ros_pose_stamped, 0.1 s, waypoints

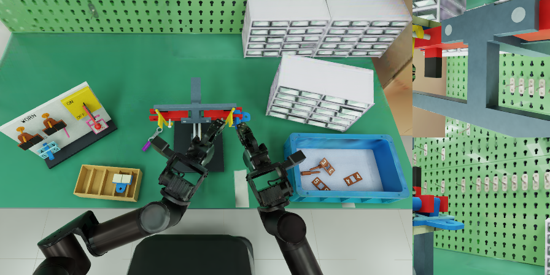R 507 -118 275, 92 39 0, 0 0 -100, 14. L 498 -50 316, 86 -52 0, -1 0 100, 0. Camera 138 -19 990, 43 1 -90, 2 -100 0
right_pose: {position: {x: 0.5074, y: -0.1178, z: 0.2751}, orientation: {x: -0.590, y: 0.391, z: -0.390, w: 0.589}}
right_gripper: {position: 0.0143}
left_pose: {position: {x: 0.4983, y: -0.0502, z: 0.3164}, orientation: {x: 0.615, y: 0.345, z: 0.349, w: 0.617}}
left_gripper: {position: 0.0000}

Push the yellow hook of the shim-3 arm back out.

right_pose: {position: {x: 0.5081, y: -0.1156, z: 0.2920}, orientation: {x: -0.592, y: 0.389, z: -0.388, w: 0.590}}
right_gripper: {position: 0.0102}
left_pose: {position: {x: 0.4974, y: -0.0503, z: 0.3162}, orientation: {x: 0.616, y: 0.346, z: 0.349, w: 0.616}}
